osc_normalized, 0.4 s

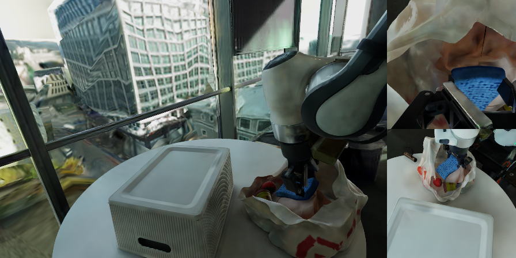R 411 -22 141, -7 -28 -96, -9 96 -28, 55. Camera 175 449 498, 80 -50 -34, -56 -82 -11

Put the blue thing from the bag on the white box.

[0.157, 0.116, 0.380, 0.028, -0.191, -0.229, 0.66]
